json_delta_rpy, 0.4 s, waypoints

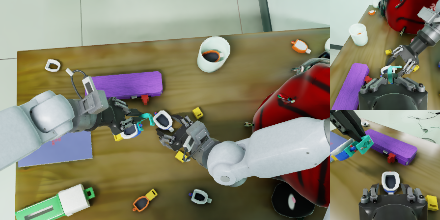R 436 16 12, 56 45 -69, 62 -78 -1, 59. L 430 77 129, 14 -64 -76, -98 -22 1, 11. Camera 121 43 1229, 28 -2 -96, -9 -100 0

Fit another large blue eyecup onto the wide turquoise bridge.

{"right": {"position": {"x": 1.3, "y": -0.4, "z": 0.1}, "rotation": {"roll": -0.2, "pitch": 0.0, "yaw": -0.1}, "grip": 0.62}, "left": {"position": {"x": -0.1, "y": -0.1, "z": 0.0}, "rotation": {"roll": 0.1, "pitch": 0.0, "yaw": 0.1}, "grip": 0.00}}
